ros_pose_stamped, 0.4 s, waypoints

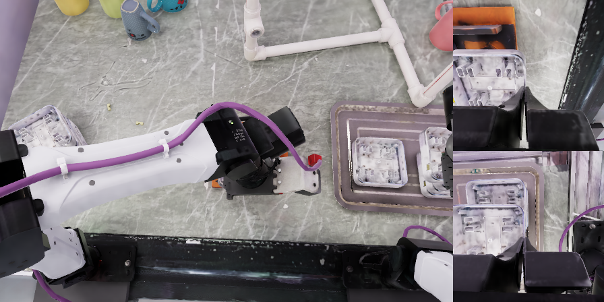R 153 -397 126, -3 -63 -77, -100 7 -2, 3. L 147 -9 84, -2 -27 -96, -100 2 2, 2. Camera -2 7 706, 34 3 -94, 3 -100 -2
right_pose: {position: {x: 0.1533, y: -0.3970, z: 0.1255}, orientation: {x: 0.641, y: -0.690, z: 0.236, w: 0.239}}
right_gripper: {position: 0.0026}
left_pose: {position: {x: 0.1475, y: -0.0090, z: 0.0843}, orientation: {x: 0.696, y: -0.705, z: 0.091, w: 0.104}}
left_gripper: {position: 0.0023}

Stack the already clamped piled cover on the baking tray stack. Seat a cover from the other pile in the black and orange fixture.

right_pose: {position: {x: 0.1511, y: -0.4028, z: 0.1305}, orientation: {x: 0.643, y: -0.679, z: 0.244, w: 0.258}}
right_gripper: {position: 0.0000}
left_pose: {position: {x: 0.1527, y: -0.0157, z: 0.0823}, orientation: {x: 0.697, y: -0.703, z: 0.107, w: 0.098}}
left_gripper: {position: 0.0000}
